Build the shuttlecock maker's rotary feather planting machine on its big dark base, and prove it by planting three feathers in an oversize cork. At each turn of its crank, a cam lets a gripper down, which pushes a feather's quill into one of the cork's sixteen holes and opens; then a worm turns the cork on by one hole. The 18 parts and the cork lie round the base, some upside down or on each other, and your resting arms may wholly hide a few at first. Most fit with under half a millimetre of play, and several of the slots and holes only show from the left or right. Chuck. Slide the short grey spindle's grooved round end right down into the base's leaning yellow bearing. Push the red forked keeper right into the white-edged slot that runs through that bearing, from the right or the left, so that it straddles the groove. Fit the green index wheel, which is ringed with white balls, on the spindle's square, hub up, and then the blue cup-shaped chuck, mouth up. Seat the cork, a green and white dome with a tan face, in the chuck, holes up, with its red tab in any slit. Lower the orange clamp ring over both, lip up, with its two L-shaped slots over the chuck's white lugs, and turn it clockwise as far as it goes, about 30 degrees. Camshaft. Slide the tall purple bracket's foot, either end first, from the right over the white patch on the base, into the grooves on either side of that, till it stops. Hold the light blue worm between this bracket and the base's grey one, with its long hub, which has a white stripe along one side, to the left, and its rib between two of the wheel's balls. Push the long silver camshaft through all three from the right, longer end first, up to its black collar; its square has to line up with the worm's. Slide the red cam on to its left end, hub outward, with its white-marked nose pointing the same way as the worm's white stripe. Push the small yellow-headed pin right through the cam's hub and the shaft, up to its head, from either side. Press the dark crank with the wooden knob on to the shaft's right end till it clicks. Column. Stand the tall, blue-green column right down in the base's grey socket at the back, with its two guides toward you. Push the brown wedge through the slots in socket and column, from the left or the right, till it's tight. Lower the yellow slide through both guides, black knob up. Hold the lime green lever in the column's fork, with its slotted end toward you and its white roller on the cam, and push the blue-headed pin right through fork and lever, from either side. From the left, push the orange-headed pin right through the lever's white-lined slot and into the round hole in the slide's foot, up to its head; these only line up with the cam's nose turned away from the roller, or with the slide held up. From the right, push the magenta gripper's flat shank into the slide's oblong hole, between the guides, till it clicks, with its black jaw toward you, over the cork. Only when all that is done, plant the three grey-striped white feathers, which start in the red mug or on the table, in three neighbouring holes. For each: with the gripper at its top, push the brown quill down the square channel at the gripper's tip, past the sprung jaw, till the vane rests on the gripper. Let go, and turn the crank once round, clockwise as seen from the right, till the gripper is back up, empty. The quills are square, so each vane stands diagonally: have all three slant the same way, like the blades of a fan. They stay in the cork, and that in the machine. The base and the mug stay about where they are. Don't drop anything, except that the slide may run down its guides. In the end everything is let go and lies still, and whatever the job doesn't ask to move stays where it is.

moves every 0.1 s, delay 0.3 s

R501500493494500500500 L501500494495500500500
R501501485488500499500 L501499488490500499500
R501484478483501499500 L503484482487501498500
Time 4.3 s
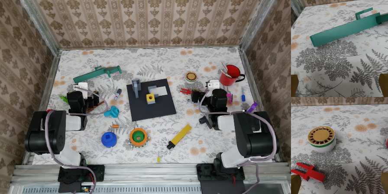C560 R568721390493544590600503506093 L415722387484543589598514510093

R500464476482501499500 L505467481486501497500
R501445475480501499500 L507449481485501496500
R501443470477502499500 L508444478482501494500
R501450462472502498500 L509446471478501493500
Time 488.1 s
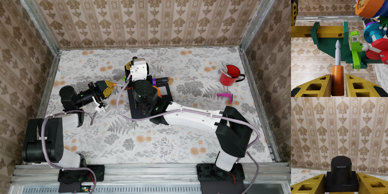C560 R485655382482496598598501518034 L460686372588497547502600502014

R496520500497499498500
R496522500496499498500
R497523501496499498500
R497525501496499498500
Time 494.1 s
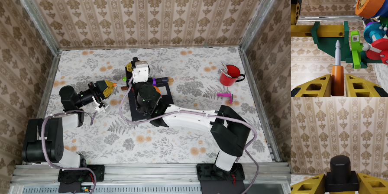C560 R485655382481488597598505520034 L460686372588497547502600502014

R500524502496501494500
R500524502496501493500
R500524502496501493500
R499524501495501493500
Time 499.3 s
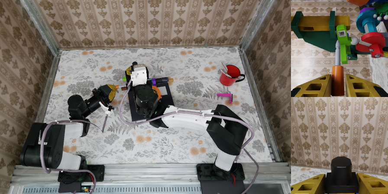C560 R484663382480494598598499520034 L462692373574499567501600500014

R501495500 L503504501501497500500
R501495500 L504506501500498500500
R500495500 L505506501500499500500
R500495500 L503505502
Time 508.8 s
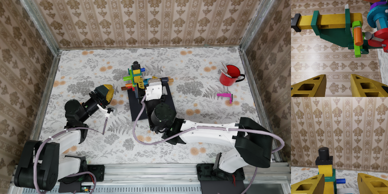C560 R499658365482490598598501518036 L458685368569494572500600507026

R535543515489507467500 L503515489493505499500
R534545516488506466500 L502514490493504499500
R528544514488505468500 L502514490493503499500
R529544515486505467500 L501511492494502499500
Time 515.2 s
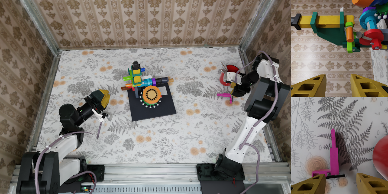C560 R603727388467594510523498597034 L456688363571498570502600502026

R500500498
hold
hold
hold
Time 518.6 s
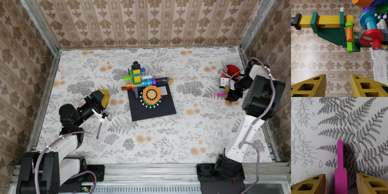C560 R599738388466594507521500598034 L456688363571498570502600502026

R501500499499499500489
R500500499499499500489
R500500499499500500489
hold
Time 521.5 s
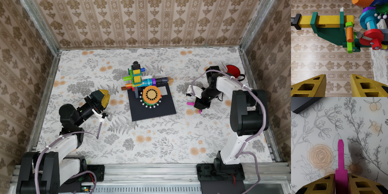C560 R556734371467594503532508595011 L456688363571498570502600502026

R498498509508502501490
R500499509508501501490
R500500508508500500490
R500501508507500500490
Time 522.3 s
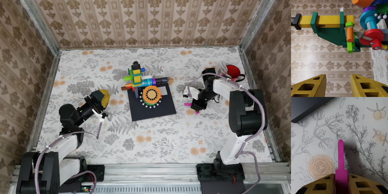C560 R553736372467594505533506594011 L456688363571498570502600502026

R500497508506500500490
R500497508506500500490
R500497507506500500490
R500496506505500500490
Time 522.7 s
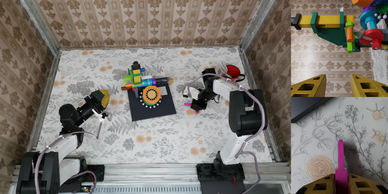C560 R553737372467594506533505594011 L456688363571498570502600502026

R500495505504500500490
R500493505503500500490
R500494503
R500494502
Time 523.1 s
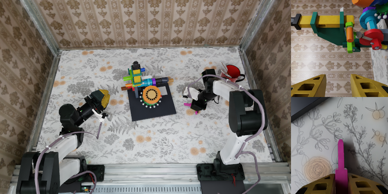C560 R553738372467594508533503594011 L456688363571498570502600502026

R500495501
R500497501
hold
hold
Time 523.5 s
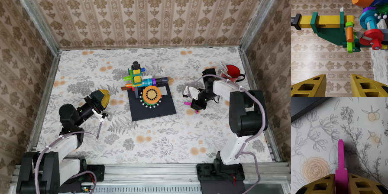C560 R553737373467594510533501594011 L456688363571498570502600502026

hold
R500503502
R499507503
R499508502
R500510501
R500510499
R500510498
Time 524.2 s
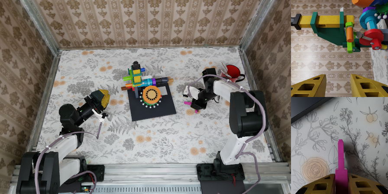C560 R553736374467594511533501594011 L456688363571498570502600502026

R500510496
R500510495
R500510495497500500520
R500510495497500500520
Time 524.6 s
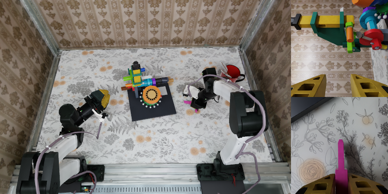C560 R553736375467594513533499594011 L456688363571498570502600502026

R500509495497500500517
R500509495
R500507496
R500504498
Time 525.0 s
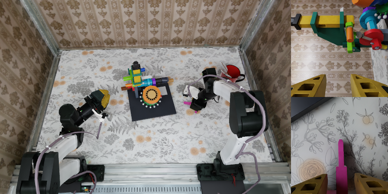C560 R553737375467594512533499594030 L456688363571498570502600502026

R499495500502499506500
R497489500505497512500
R498482500507497518500
R499474501510497523500
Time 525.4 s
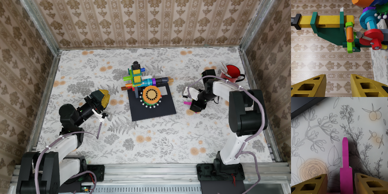C560 R553739373467594510533501594030 L456688363571498570502600502026

R502469503512498524500
R502466503514498525500
R501471503513497523500
R500475502512497521500
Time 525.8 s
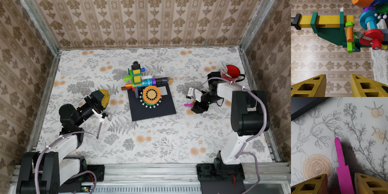C560 R554738372455589511533504594030 L456688363571498570502600502026

R497479502510497517500
R497481501508498513500
R498484501506499510500
R499486501505499508500
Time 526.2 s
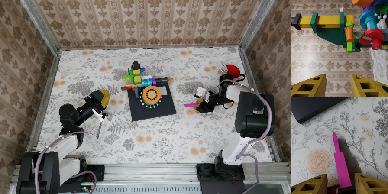C560 R557734372440578518534504594030 L456688363571498570502600502026

R498487502505499506500
R497487502504499505500
R497488502504499505500
R497488501504499504500
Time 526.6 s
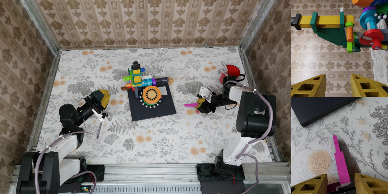C560 R558733372436574520534504594030 L456688363571498570502600502026

R497488501504499504500
R498489501504499504500
R499491501503500503500
R500493501
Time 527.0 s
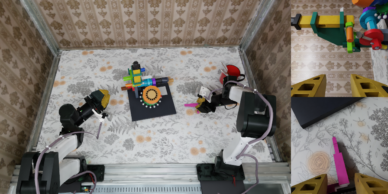C560 R557732372435573521533503594030 L456688363571498570502600502026

R499496500
hold
hold
hold
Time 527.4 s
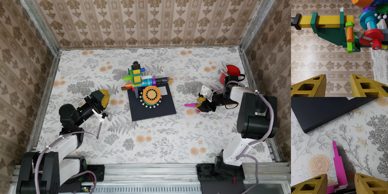C560 R557730373432570523533501594030 L456688363571498570501600502026

hold
R502501498499496499500
R503500496499492499500
R504499497498489499500
R506499499498488499500
R505503499497488499500
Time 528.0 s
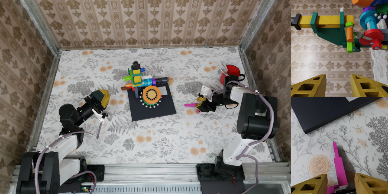C560 R557729372432570522531500595030 L456688363571498570501600502026

R503505495495489499500
R501505494495491500500
R501504495495492500500
R499507497495495500500
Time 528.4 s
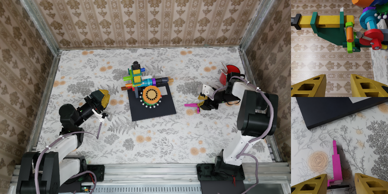C560 R559728373431571517521497598030 L456688363571498570501600502026

R497510499495497500500
R495513499494499500500
R494514499495499500500
R494513500495500500500
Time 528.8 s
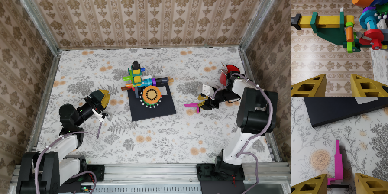C560 R559727373431571513515496599030 L456688363571498570501600502026

R493514500495500500500
R492516500495500500500
R492517499494500500500
R492518498494500500500
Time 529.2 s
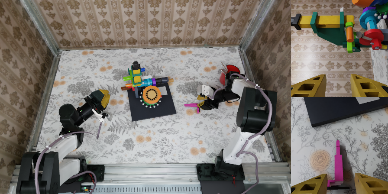C560 R558728373430571513514496599030 L456688363571498570501600502026

R492518497494500500500
R493517497494501500500
R495515497494501500500
R496514497494501500500
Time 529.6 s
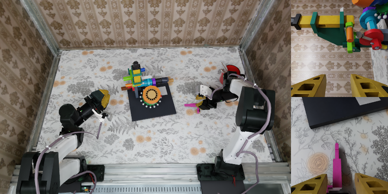C560 R556729373430571512513496599030 L456688363571498570501600502026

R497513497494501500500
R497513497494500500500
R497513496494500500500
R498511497495500500500
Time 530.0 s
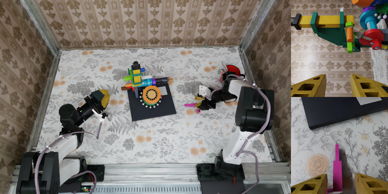C560 R556730374430571513513496599030 L456688363571498570501600502026

R499506499
hold
hold
hold
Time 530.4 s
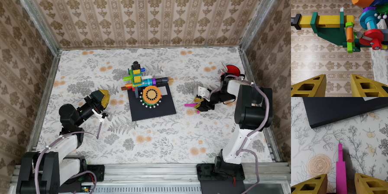C560 R555733373430571509514500599030 L456688363571498570501600502026

hold
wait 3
R501500501501500499469
R501500501501500499469
R501499501500500499488
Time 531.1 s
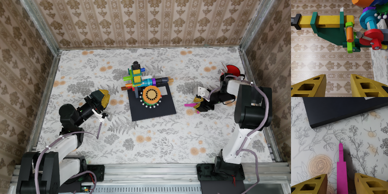C560 R555733372430571509514501599030 L456688363571498570501600502026

R501499500500500499489
R501499500500500499489
R501499500500500499489
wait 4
R499488496498500500490
R497477492496500501490
R492460495495499504490
R486444501495498507490
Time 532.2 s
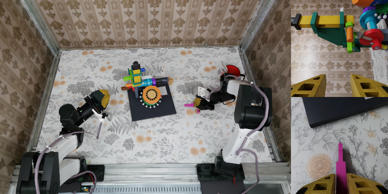C560 R555733373430571509514501599011 L456688363571498570501600502026

R479432508496496509490
R472427508496495512490
R466426502495495514490
R463428498493495515490
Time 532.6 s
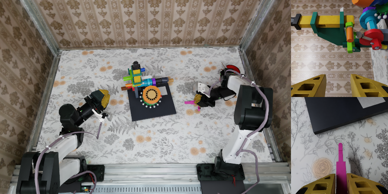C560 R554725374431572506512504599011 L456688363571498570501600502026

R461430494492495516490
R459432494492494516490
R456438493491493517490
R454443493490493516490
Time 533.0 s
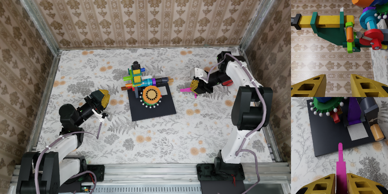C560 R545704380427568503504501600011 L456688363571498570501600502026

R449450494491492516490
R445453497492492516490
R446468501493492515490
R452482505494493513490
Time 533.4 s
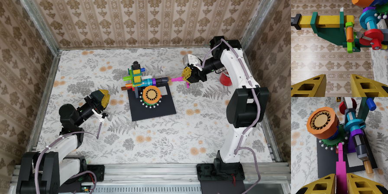C560 R533685381422562496495499600011 L456688363571498570501600502026

R461493506494495511490
R469496507495496510490
R473494504496498509490
R476493503498499508490
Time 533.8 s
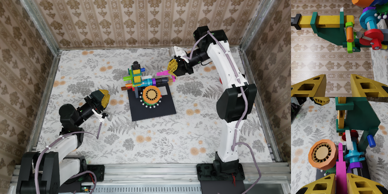C560 R517677383418556488484498599011 L456688363571498570501600502026

R479493501499500507490
R483493502499500507490
R487494502499500507490
R488494500499499507490
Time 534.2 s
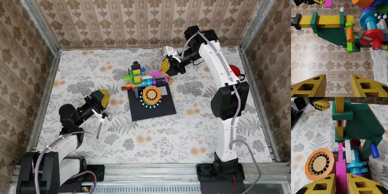C560 R509678383418555484482501598011 L456688363571498570501600502026

R488495499499499507490
R486495497499499507490
R486495496498499507490
R489492497499499507490
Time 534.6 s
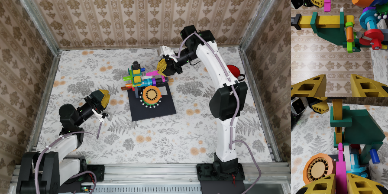C560 R506677383418554484482501598011 L456688363571498570501600502026

R492488498500499507490
R495488498501499507490
R496488499501499507490
R496488499501499507490
